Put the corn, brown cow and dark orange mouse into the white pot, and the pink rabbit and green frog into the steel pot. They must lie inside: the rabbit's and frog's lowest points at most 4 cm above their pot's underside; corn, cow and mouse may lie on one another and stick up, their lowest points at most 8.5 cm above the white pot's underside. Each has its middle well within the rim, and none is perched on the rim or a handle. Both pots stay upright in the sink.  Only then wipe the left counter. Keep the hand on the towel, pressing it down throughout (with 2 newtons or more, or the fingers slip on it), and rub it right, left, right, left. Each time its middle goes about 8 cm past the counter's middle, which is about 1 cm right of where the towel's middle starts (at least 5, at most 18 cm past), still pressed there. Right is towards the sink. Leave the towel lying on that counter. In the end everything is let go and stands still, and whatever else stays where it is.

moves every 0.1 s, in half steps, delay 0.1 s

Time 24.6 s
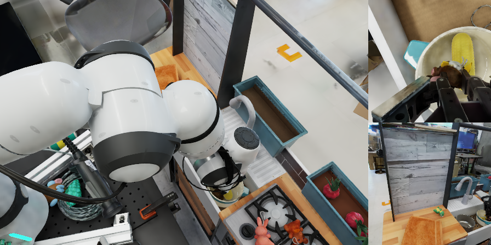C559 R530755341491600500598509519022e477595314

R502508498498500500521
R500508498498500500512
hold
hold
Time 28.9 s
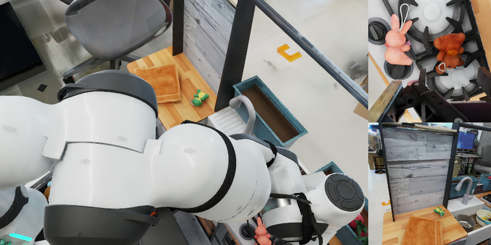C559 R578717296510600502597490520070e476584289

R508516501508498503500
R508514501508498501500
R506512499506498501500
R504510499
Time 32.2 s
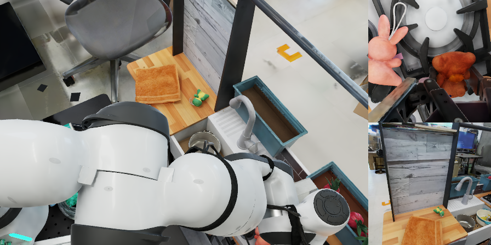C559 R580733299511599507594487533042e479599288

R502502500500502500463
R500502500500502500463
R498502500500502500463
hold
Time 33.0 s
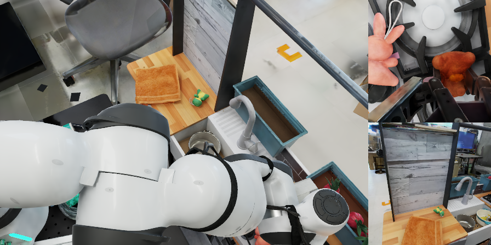C559 R580734299512599507594486532037e479600288

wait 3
R486480500
R476458501
R458424513497500504490
R440394524497500506490
R418394556495500509490
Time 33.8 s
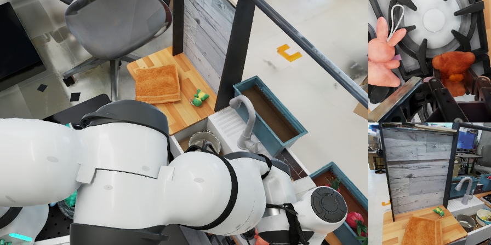C559 R579731300513599507594486532037e478596288

R396408585494500511490
R375450606494500511490
R365484615494500511490
R364514609493500509490e478436586
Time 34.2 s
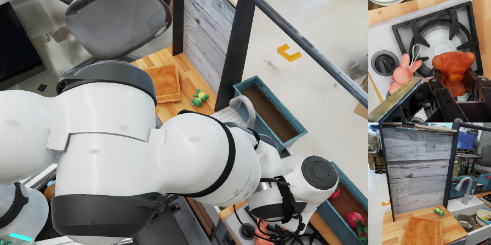C559 R569723314508599506594490532037e476583294

R369530603493500507490e482456590
R378538597493500505490
R386542594495502505490
R407540576496504503490
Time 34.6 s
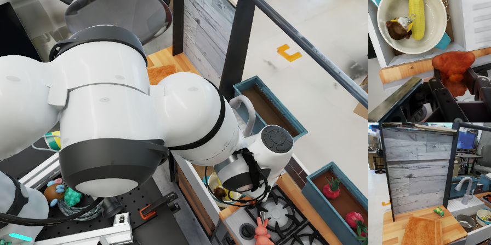C559 R550731332504600503594495534037e475580306

R426542559496504503490
R453538534496504503490
R472534514
R490520501
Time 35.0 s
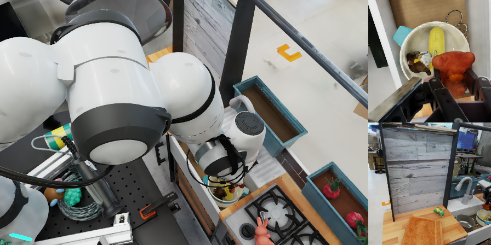C559 R538738343502600501594498534037e474582315

R503506494
R509498493
R510492497
R510492499
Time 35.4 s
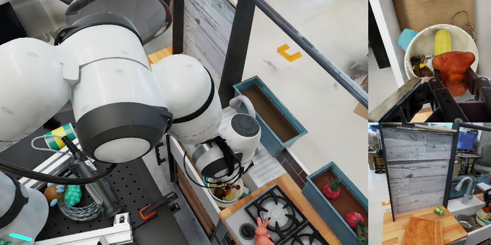C559 R536741342501600500594499534037e474583316

R510492501
R508492501
R506492501
R502494500
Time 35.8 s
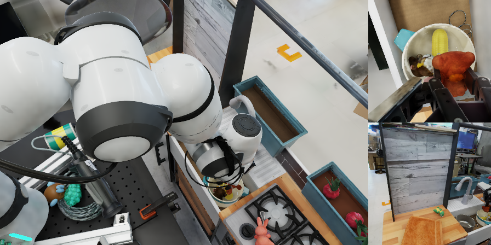C559 R537740343502600501595498532037e474583317

R500496498
R498496498
R499496496
R498496498
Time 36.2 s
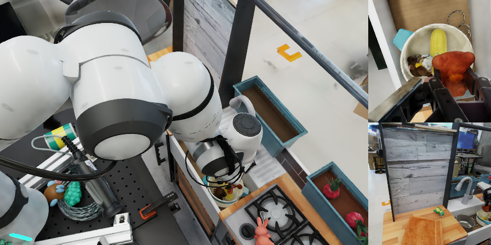C559 R537740343502600501595498532037e474583317

R496496497
R496498499
R496498499
R494498499
R494498499
R494514499
R492532499
R494548499
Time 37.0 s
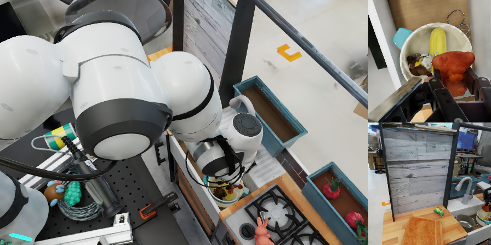C559 R537740342502600501594498533037e474583317

R496562499
R502566500
R512568504
R517558506
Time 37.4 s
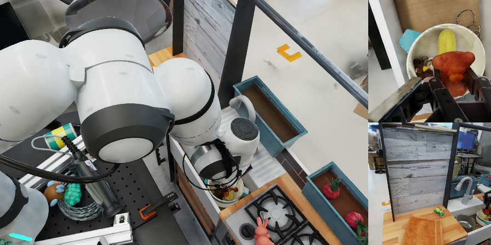C559 R534745342500600500594500533037e475587317

R519550507
R519538507
R519528507
R519524507
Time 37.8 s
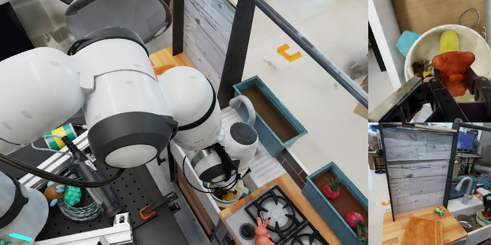C559 R535750341499600500595501533037e476591318

R517520506
R513520506501500496514
R510516503500500498512
R508512503500500498512
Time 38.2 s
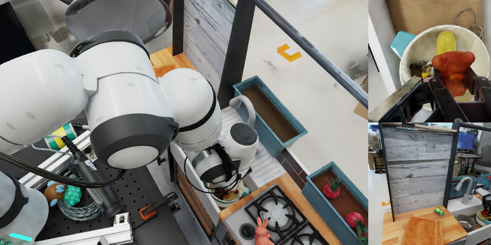C559 R536751342501600500594499533040e476592318

R504512501502500500506
R498508500
R498508500
R498508500
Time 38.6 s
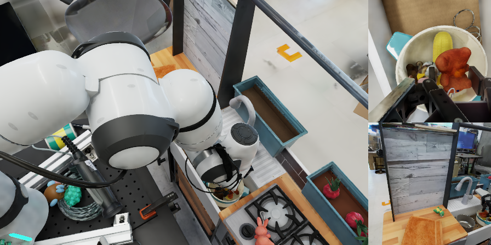C559 R537751342501600500594499533049e476593318

R498508500
R498508500
R498508500
R498508500
R498508500
R498508500
R498508500
R498508500
R498508500
R498508500
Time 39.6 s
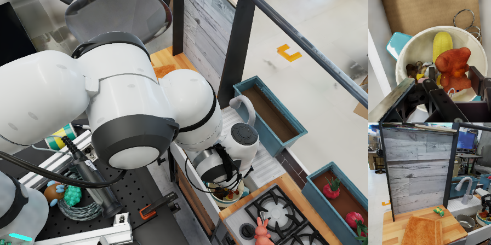C559 R537752343501600500594499533049e476594318

R496506497
R496502497
R494498497
R494496497
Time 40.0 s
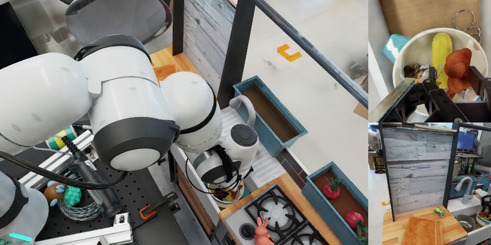C559 R537753343501600501594498533049e476595318

R496494499
R494494499
R494494499
R494494499
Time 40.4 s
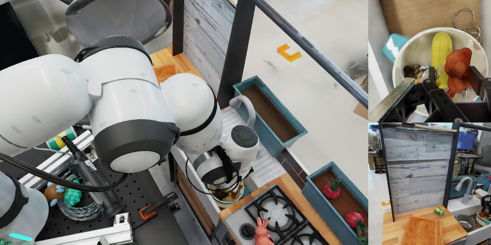C559 R537753342501600501594498533049e476595318

R494494499
R494496499
R494496499
R489476494498502500500
R485458490
R496428471498506500525
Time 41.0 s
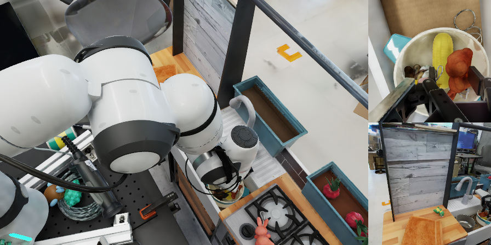C559 R537753342501600501594499533049e476594317

R508402455498510500525
R531386421498516500521
R544378397498518502512
R553386378497518504500
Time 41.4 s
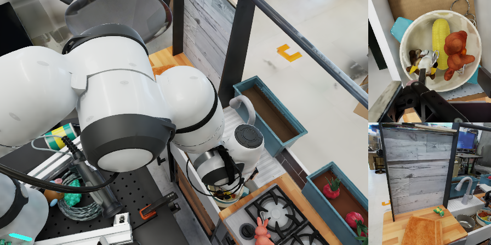C559 R539742336501600501596498528072e475585313

R558396371499516504500
R559414375500514502500
R560428383502512502500
R557442405502510502500
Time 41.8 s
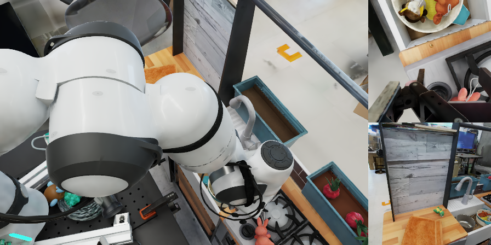C559 R548728315500600500598500520074e474576302

R557452423502508502500
R549464452e500500486
R542474471e502504498
R531482492
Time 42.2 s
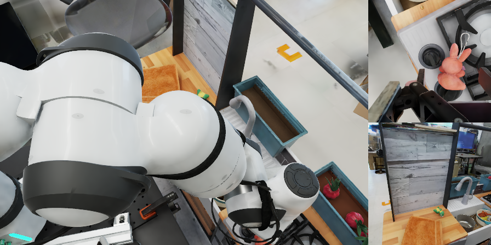C559 R554722302499600501599500516074e473574295

R524488499
R518492500
R516494500
R516494500
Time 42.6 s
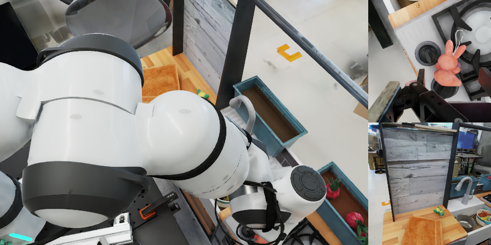C559 R555721301499600502599501516074e473574295

R512498500
R506502499
R502504498
R501506496
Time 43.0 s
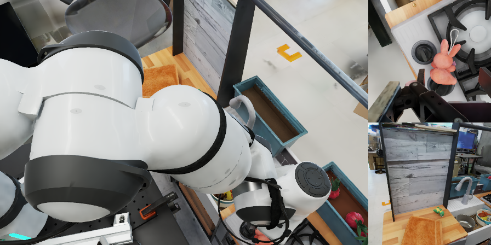C559 R557720301499600501599501517074e473574296

R500506498
R500504498
hold
hold
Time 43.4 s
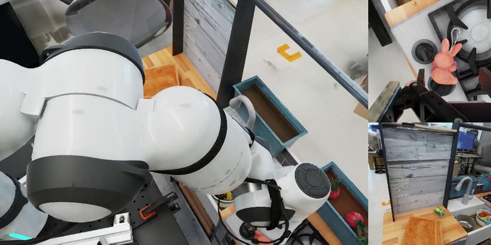C559 R557721301499600500599501516074e473575296

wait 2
R500518502500516500500
R499538504500532500500
R501558504498528498500
R504570503498518498500
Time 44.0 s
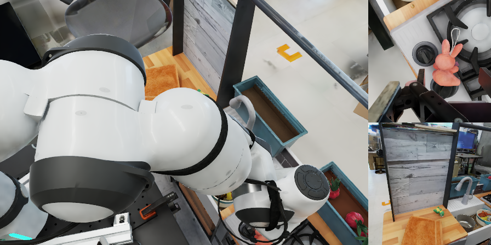C559 R556723301498600501600502509074e474576297

R508568503499508496500
R510562501499506496500
R512548500
R514536500
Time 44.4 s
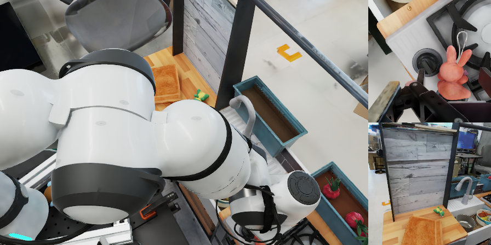C559 R555732301498600501600502504074e476583298

R514522502
R512510502
R510504501
R508502501
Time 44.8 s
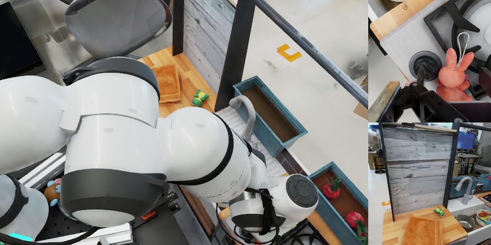C559 R556735301498600501600502504074e477586298

R506502501499502496460
R506502501499502496460
R504502503500502498460
R502502502500500498460
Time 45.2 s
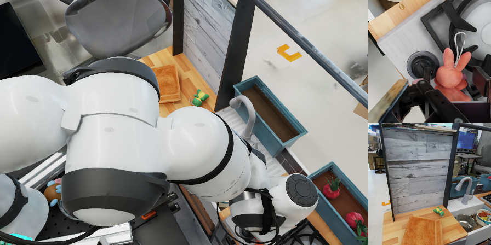C559 R557735301499600500600501503055e477586298

R500500500500500500460
R500500500500500500460
R500500500500500500470
R500500500500500500478
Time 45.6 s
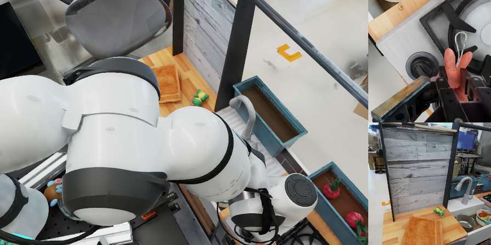C559 R557736301499600500600501503022e477586298

R500500500500500500478
R500500500500500500478
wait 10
R491476505500488500490
R483452510500476502490
R466430542498454502490
R448412572497436504490
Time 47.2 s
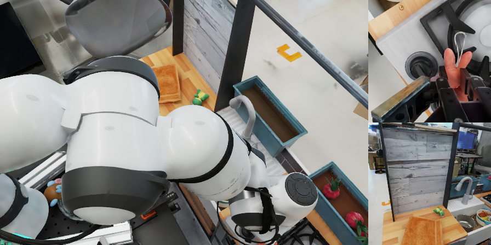C559 R557734302500600500600500507022e477585299

R426424615497428506490
R408444641497426508490
R397476654495432507490
R390500655495438507490
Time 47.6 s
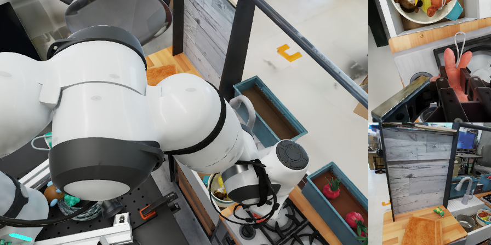C559 R551727319499600499593501537022e474577304

R393516649495440505490
R396526645497440504490
R402530642497438504490e481502582
R406534641498438502490e481514582
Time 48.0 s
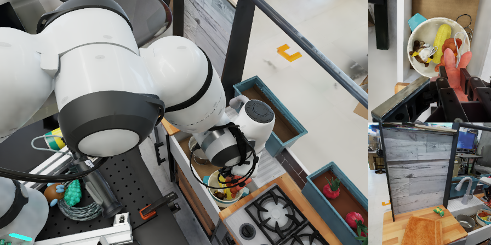C559 R536730345496600497579505561022e471576317

R413538640498438502490
R417540634496438501490
R430536614496444501490
R446532598498452502490
